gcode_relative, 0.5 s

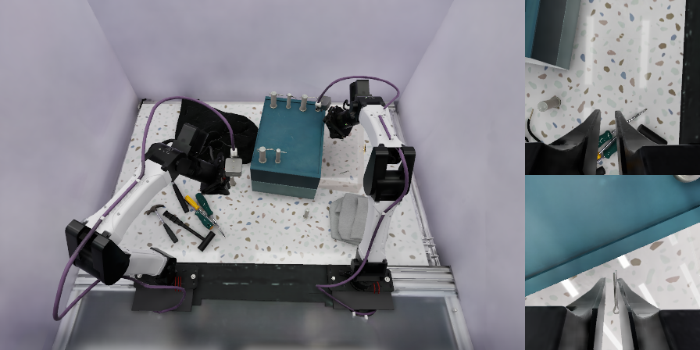R 498 -251 112, 36 44 -82, 86 -49 12, 13. L 217 106 201, 3 -71 -70, -100 -4 1, 13. Camera -184 -15 979, 50 2 -87, 2 -100 -1

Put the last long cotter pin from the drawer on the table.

T1 G91 G1 X0.5 Y0.3 Z0.1 A-0.1 B-0.3 C-0.1 S12.6
T2 G91 G1 X0.0 Y0.0 Z0.0 A0.0 B0.0 C0.0 S13.0
